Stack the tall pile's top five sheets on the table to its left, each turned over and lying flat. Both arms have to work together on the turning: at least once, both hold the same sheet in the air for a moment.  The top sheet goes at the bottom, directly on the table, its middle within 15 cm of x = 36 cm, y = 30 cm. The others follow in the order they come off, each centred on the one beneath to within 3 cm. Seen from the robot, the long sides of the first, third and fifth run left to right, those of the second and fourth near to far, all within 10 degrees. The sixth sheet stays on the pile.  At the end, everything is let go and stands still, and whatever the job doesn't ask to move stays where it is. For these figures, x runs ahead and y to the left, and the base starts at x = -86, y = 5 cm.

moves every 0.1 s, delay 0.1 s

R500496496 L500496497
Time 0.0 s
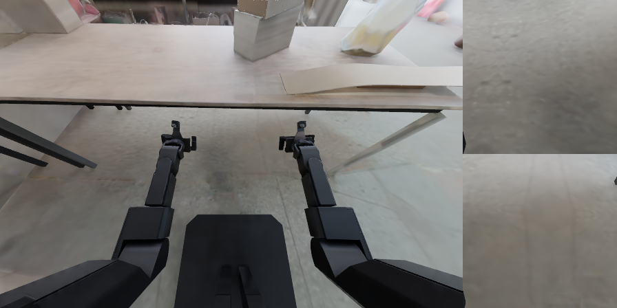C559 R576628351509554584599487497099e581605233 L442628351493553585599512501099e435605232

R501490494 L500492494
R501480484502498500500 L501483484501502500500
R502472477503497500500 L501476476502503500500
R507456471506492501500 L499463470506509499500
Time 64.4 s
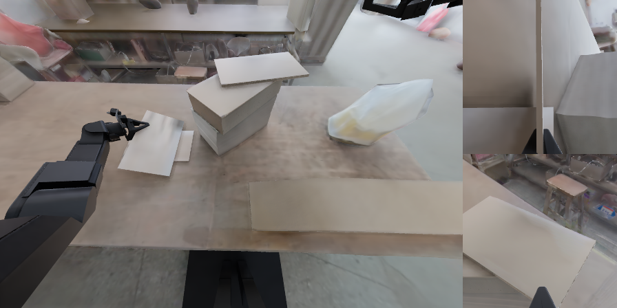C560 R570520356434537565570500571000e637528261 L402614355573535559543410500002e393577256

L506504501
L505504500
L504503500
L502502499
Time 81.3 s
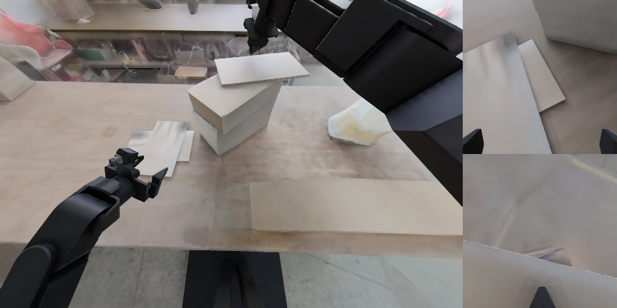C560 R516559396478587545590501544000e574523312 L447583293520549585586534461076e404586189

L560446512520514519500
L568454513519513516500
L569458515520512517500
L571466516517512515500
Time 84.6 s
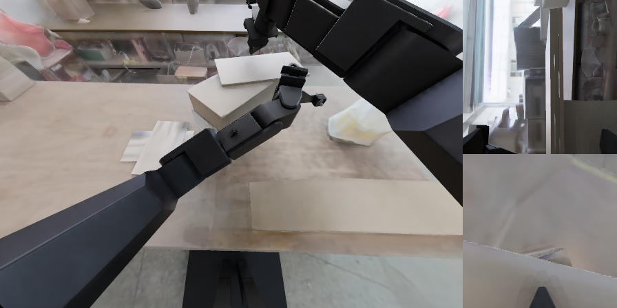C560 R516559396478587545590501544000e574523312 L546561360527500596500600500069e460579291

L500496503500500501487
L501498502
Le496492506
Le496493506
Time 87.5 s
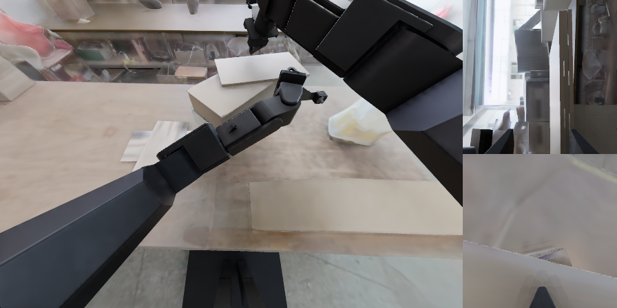C560 R516559396478587545590501544000e574523312 L546560362528500596500600500036e459577294

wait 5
L500500500500500500508
L500499500500500500508
L500500500500500500505
hold
hold
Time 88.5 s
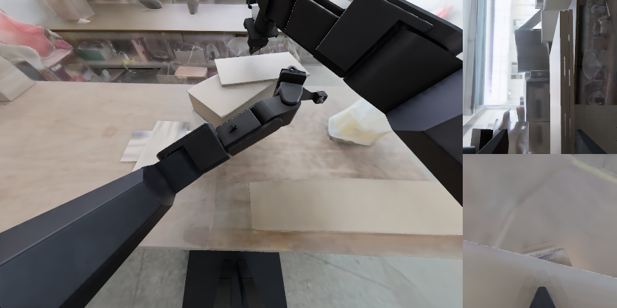C560 R516559396478587545590501544000e574523312 L546560362528500596500600500043e459577294

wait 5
L500500500500500500495
L500500500500500500495
hold
hold
hold
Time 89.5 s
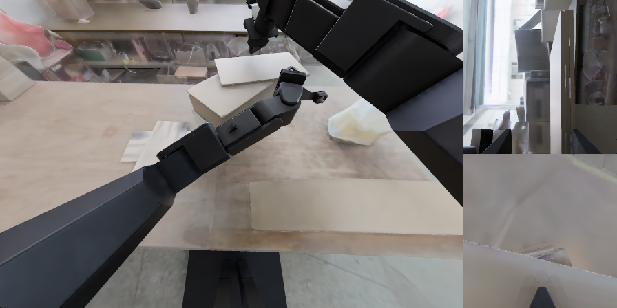C560 R516559396478587545590501544000e574523312 L546559362528500596501600500038e459577294

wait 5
R500505498499501499500
R501510496
R501516495
R499521493
R502525492
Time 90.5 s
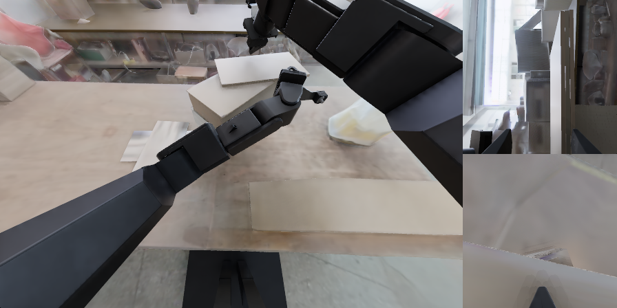C560 R515560396478586546590500543000e574523312 L546559362528500596501600500038e459577294

R505523492
R506514491
R507514487
R507514484
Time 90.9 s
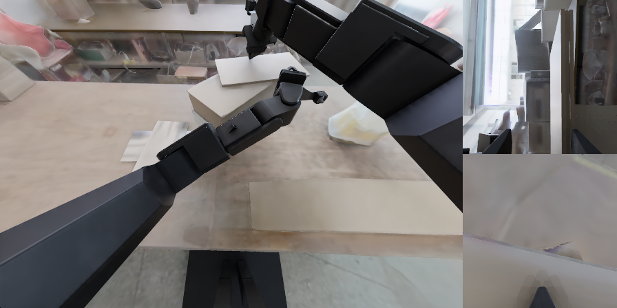C560 R515562394478586546590500543000e576526312 L546560362528500596501600500038e459577294

R506514482
R505514483497500499500
R504514484497499499500
R503506489
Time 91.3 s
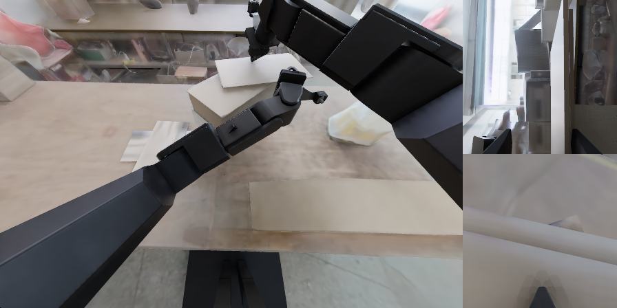C560 R517562389478586546591500542000e580527310 L546560362528500596501600500038e459577293

R504499493
R503486497
R503474499e503479500
R502476501e503480500
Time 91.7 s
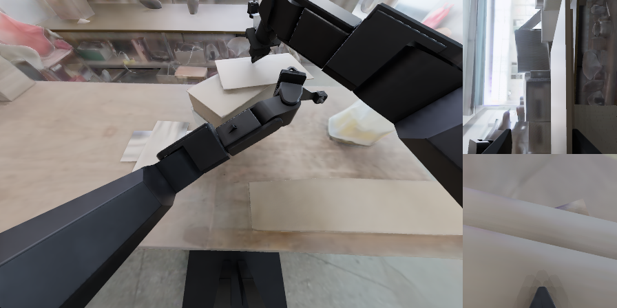C560 R517561386479588543590501543000e581526310 L546560362528500596501600500038e459577293

R505486502
R506503499
R505507499
R504506498
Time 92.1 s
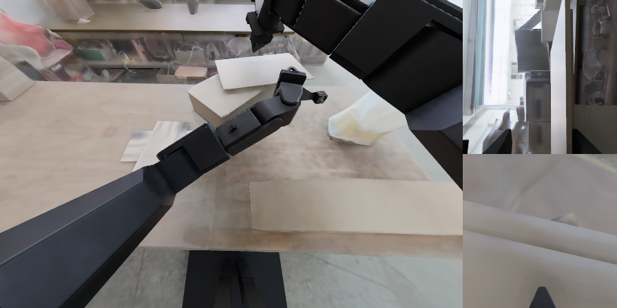C560 R517554387479587545590500543000e582521310 L546560362528500596501600500038e459577293

R503506498
R503506499
R501506499
R500504499
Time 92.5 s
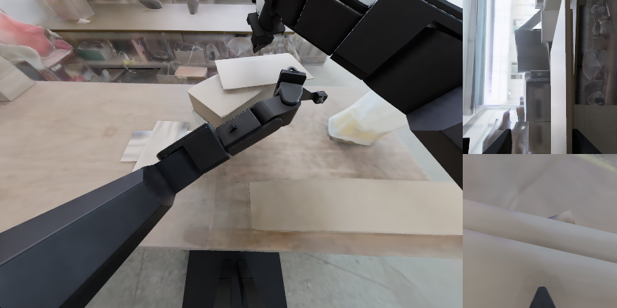C560 R518555387479587545590500543000e582522310 L546560362528500596501600500038e459577293

R501502499
hold
hold
hold
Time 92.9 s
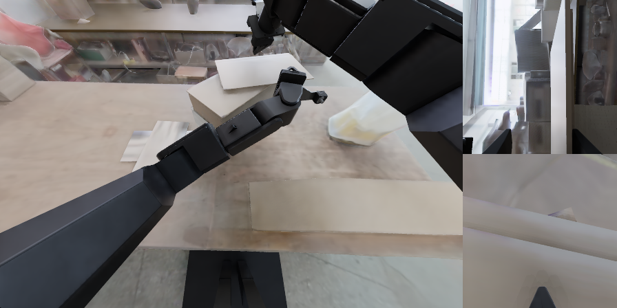C560 R518556387479587544590500543000e582522310 L546560362528500596501600500038e459577293

hold
hold
R503496499501500501500 L500499500500500500461
R507492498502500501500 L500499500500500500461
R517482496505501502500 L500499500500500501477
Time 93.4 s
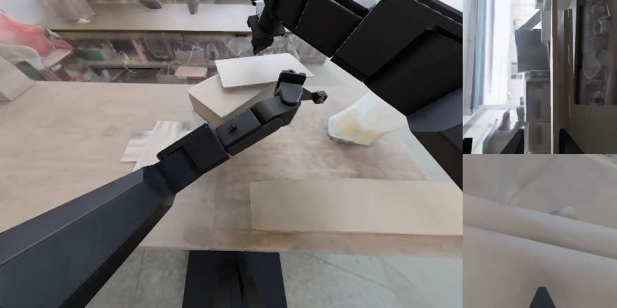C560 R518555387479587544590500543000e584522310 L546560362528500596501600500012e459577293

R524472495507501503500
R534460490510499506500 L499492498e496490508
R540452487513498507500 L499486497e495487510
R546453479515495508500e558495465 L496465494503501501498
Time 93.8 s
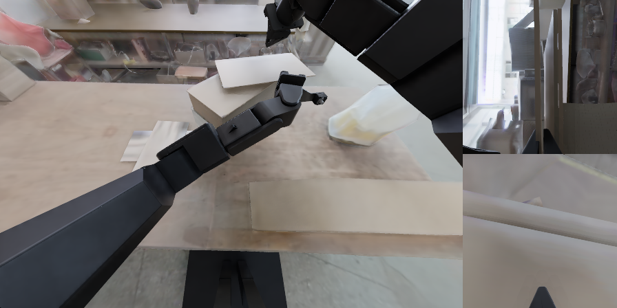C560 R532544383474580554590500543000e599522302 L546561361527503596499600497002e459575295

R545458472515492510500e559502458 L492448490503501499498
R548464466516490510500 L477435483504500497498
R547470464516488511500 L463434479504499497498
R547474463515488510500 L447443477505497497498e464487507
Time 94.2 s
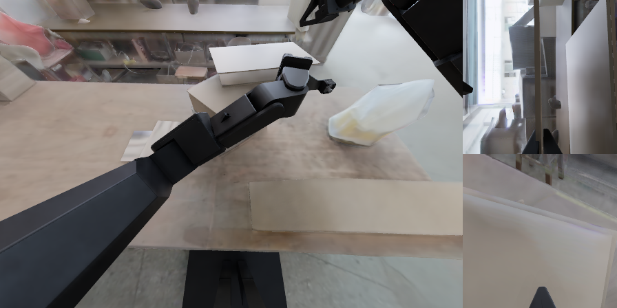C560 R548532373456564563583503555000e619523287 L540548357526505597498600496002e455572297

R548472466515490510500 L440451476505495497498e461491503
R541474472513492508500 L435462476505493499498
R535480478510494507500 L434469476504493497498
R522485486507496505500e511505478 L434478475504493493498
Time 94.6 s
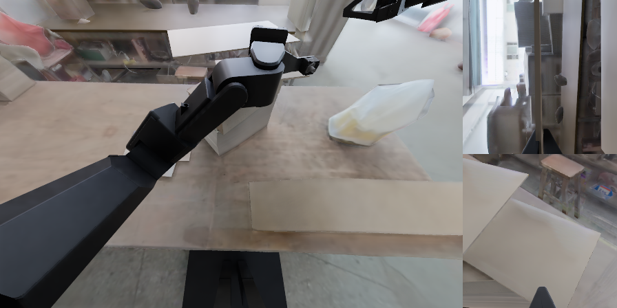C560 R565523359438545564573502569000e634525267 L516534349516503599499600497002e441571296

R519491494504500503500e506505486 L430487476503492491498
R508493498503500502500 L432494476503493484498e468533461
R506494502 L430492478505492478498e473538453
R504495502 L430501477503492472498
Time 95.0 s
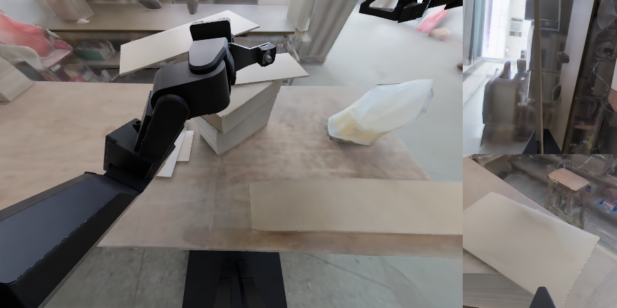C560 R569521356434540564570501571000e637526261 L485531341502498600522598502002e425581282

R503495502 L429500479504492471498
R503495502 L428504479505491468498
R503495502 L430506480506491465498
R503496502 L434512481505492464498
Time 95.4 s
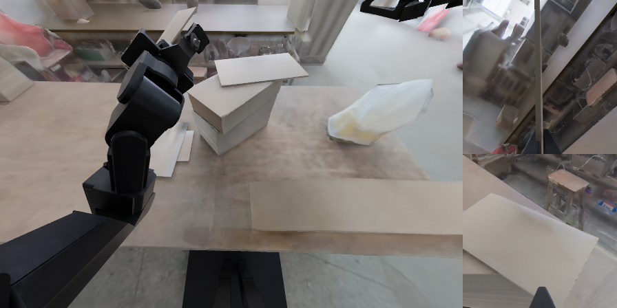C560 R569521356434539564570501571000e637526261 L461532335491494599560580511002e419593262

R502497502 L435511483506492464498
R502498502 L441514485506492463498
R501498501 L444515486506492462498
L450519489506492462498
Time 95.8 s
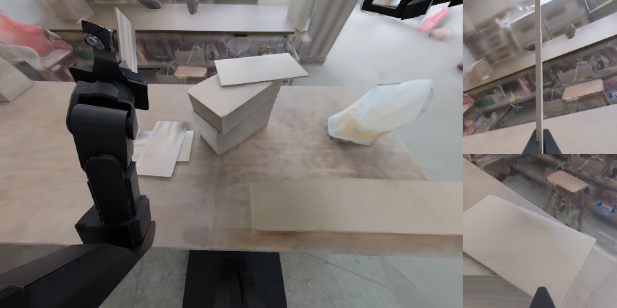C560 R570520356435539565571501571000e637526261 L436538329478494597591535523002e423603241

L450521491506490463498
L456526494505492461498
L457527495505491462498
L462529496506490463498
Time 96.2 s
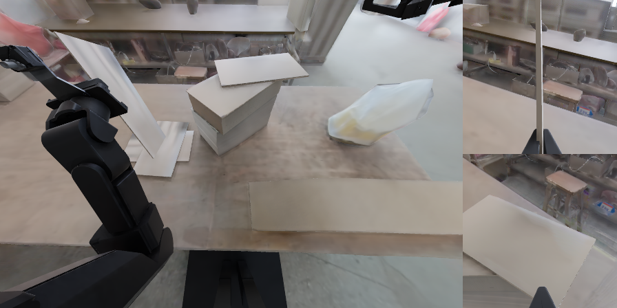C560 R570520356435539565571501571000e637526261 L417547325466501594592479533002e437608233

L466530497507490463498
L469532500507489463498e530501513
L470531501507488463498e523498517
L476539503506489464498
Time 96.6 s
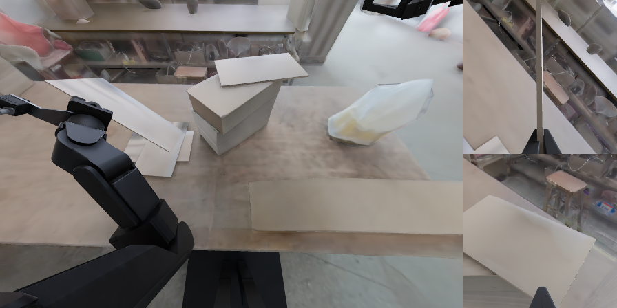C560 R570520356435539565571501571000e637526261 L403562323456515589560432541002e450609235

L478545504507488463498
L484558506505490467498
L486563507504491473498e517499498
L492571506501494482498e509502483
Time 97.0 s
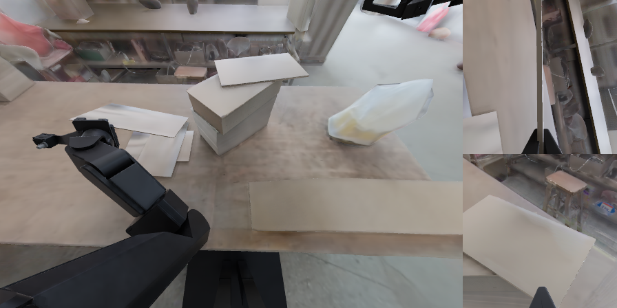C560 R570520356435539565571501571000e637526261 L395582325454528584514409538002e461609239

L494573503497497491498
L498570499497499493498
L504560502498500495498
L505541501498500497498e492502481
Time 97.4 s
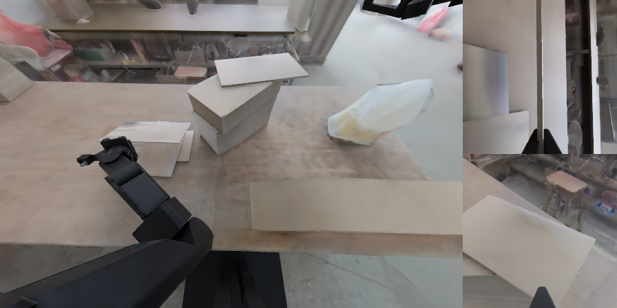C560 R570520356435539565571501571000e637526261 L392606327454532582502407538002e464609233

L504528500498500498498e485502482
L501510501498502502498
L498500503
L500499503
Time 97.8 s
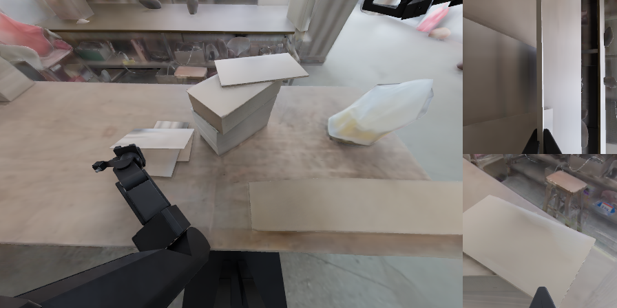C560 R570520356435539565571501571000e637526261 L393615326454535582500408539002e462610228

L500499502
L500499503
L500499502
L500499502
L501499502
hold
L501500501499501500540
L500501501498501500540
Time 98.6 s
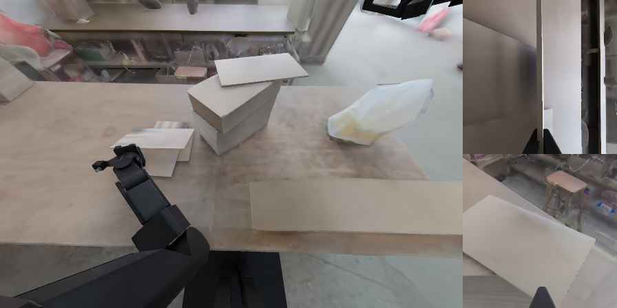C560 R570520356435539565571501571000e637526261 L394616326454535582500408539007e462610228

L499498502497500501540
L498496501496500501540e482501497
L500493502495500501531e478501496
L498492499492502503515
